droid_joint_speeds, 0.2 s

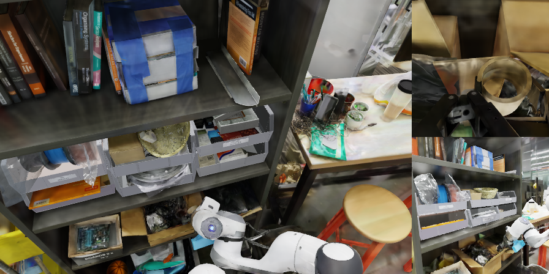R joints 76 -83 -125 -141 -150 142 61, 467 -76 155, 57 4 -82, -5 100 2, 55. Camera -108 35 1329, 63 -18 -75, -28 -96 0

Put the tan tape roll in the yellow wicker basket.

[0.00, 0.03, 0.01, -0.02, 0.03, 0.03, -0.03, 0.83]
